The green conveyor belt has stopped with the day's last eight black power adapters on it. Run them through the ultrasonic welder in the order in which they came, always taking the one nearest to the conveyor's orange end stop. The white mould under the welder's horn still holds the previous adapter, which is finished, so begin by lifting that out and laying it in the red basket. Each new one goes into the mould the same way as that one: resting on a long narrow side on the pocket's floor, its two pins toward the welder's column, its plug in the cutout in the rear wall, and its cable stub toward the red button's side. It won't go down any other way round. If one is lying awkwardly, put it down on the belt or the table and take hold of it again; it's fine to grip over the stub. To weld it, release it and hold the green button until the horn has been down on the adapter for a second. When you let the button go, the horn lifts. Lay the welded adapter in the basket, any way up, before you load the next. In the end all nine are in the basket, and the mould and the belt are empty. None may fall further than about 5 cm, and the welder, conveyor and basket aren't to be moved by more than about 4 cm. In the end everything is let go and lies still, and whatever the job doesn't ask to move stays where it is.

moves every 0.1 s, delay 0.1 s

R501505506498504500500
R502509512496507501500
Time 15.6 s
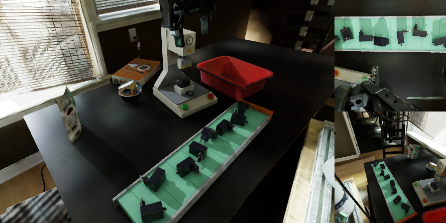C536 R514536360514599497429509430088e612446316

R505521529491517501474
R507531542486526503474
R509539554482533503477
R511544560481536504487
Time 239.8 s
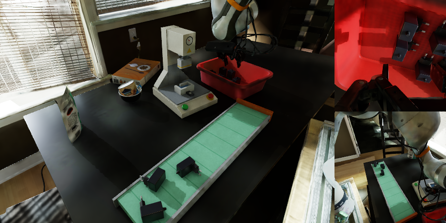C536 R575596474533593518421517558063e582470368

R469462434481461490500
R470467429481461490500
R470473425481461490500
R470477423481461490500
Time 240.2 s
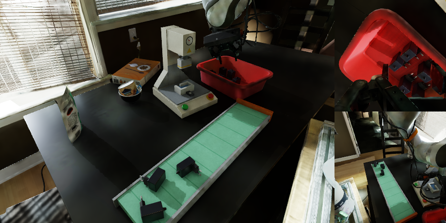C536 R563586454536592514408533519063e586461356

R470481422482462489500
R470484422483462489500
R469488422483463489500
R469491423483463489500
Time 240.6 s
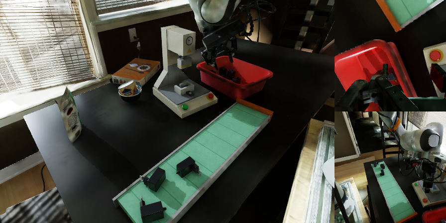C536 R551581427542590513415544471063e589454345

R468495425484463489500
R467497427484463488500
R466500429484463487500
R464503431484463487500
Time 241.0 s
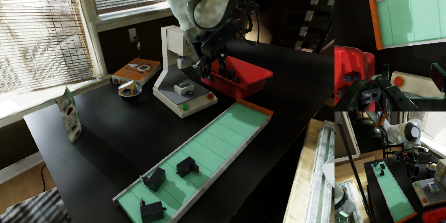C536 R541581405547587516435546439063e588452338

R461506433484463486500
R460510435483464486500
R457516437483464485500
R455521438483464484500
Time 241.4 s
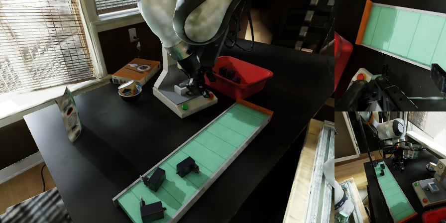C536 R530582383551583522470541414063e584453334

R452528439483465482500
R450532440483465481500
R449538441484466481500
R449543441484466480500
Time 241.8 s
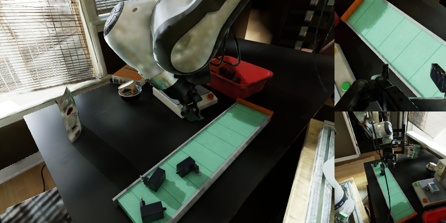C536 R517590359554578532516527405063e571460331

R452548441485468480500
R455551441486469480500
R461549448488474482500
R466546455489478484500
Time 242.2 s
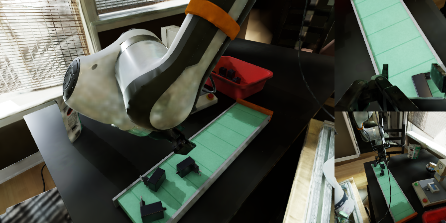C536 R508601343556573540547513412063e559469329

R473536470492485487500
R478527481494491490500
R484518492496496494500
R487511497497498496500
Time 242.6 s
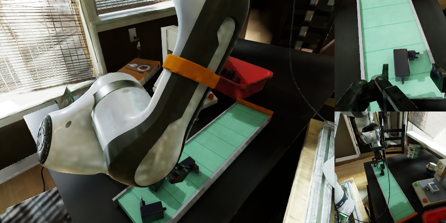C536 R504609334556570544559503419063e550477327

R490507500497499497500
R492506500498500497500
R493506499498500497500
R494507499498500498500
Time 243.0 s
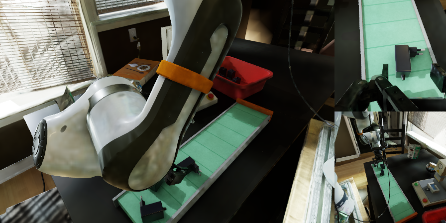C536 R502609335557570544560502420063e548479327

R495507498
R497506498
R498504499
hold
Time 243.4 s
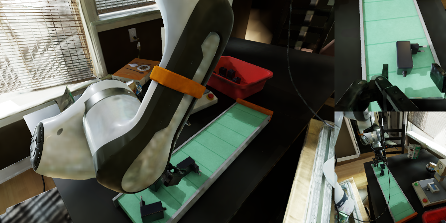C536 R501611334558569543560500420063e547481327

hold
R501498499
R501497499
R502498499
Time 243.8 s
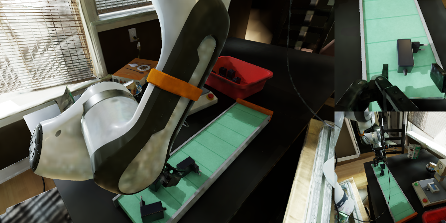C536 R501611334558569543560500420063e547482327

R502498499
R502498499
R502498499
R502498500
R502498500
R502498500
R502498500
R502498500
R502498501
R502499501
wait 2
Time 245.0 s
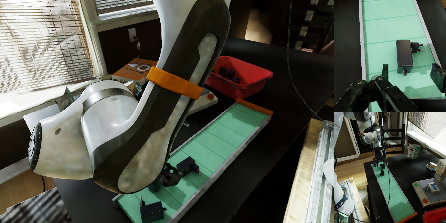C536 R501610334558569543560500420063e547481327

hold
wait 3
R500503501
R502505502
R506511506
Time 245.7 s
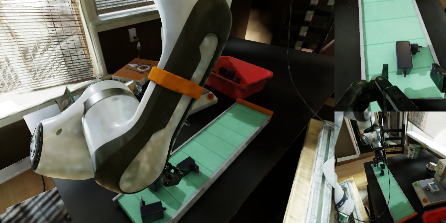C536 R502611335558569543560500420063e547481327

R509516509
R511520511
R512522513
R509520511
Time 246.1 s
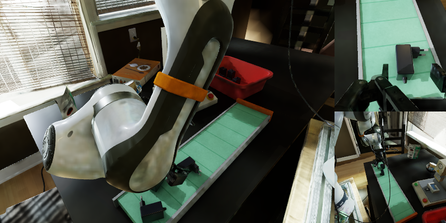C536 R506614337559569543559499419063e547481327

R506517509
R501512507
R498509505
R496507504
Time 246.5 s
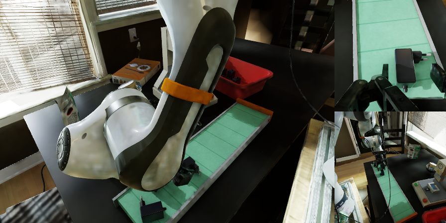C536 R508616338559569542559499419063e547481328

R495507504
R495507504
R496506504
R498506502500500501460
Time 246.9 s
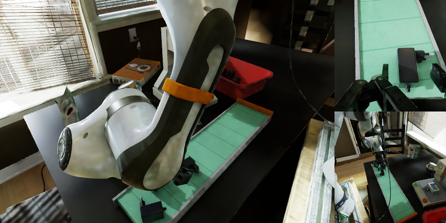C536 R507617340558569543560499420061e547481329

R499505500500500500460
R499504498500500500460
R499503498501500500460
R498501498501501500460
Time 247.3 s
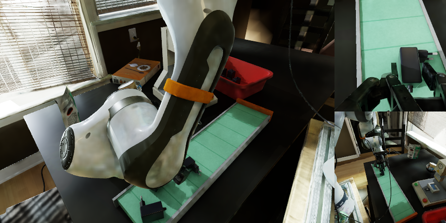C536 R508618339558569543560499420032e547482329

R498500499500501500468
R498496500500500500472
R498493500500500500472
R499484501500502500472
R501475502500503500490
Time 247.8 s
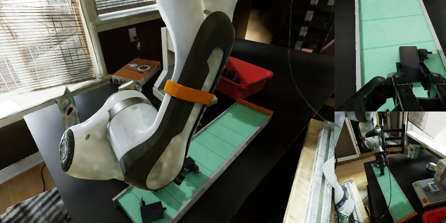C536 R507618339557570543560500420028e547481330

R508467510500513502490
R516461516499523503490
R525461524498534505490
R532462530498541506490
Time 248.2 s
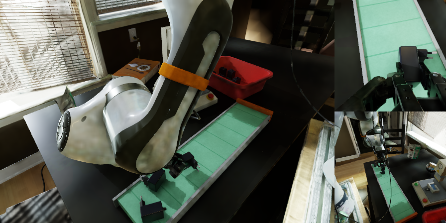C536 R507612343561572533545502411028e551478334

R536466533498545506490
R536469532499547507490
R533472530499547507490
R531474528500547507490
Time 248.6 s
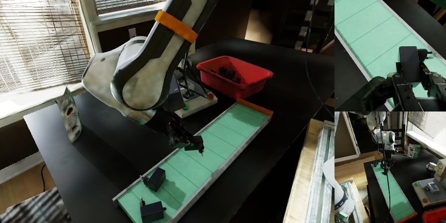C536 R517604358565576498494503400028e560471343

R528476528500547507490
R527478529500547506490
R525479530500547506490
R524480531500548505490
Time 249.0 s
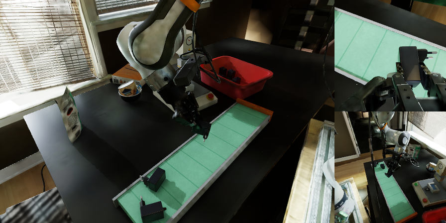C536 R524600370553579470448503415028e569467350

R522481533500548505490
R521481534500548505490
R520482536499548504490
R519483537499548504490
